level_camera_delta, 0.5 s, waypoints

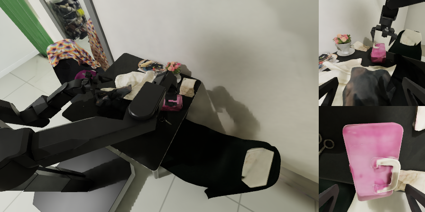R 73 694 485, 8 98 17, 7 -17 98, 100. L -287 619 517, 99 9 8, 8 0 -100, 96. Camera 805, 0 85 52, 100 0 0

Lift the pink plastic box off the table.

R503501501500499499500 L505500495500502499500
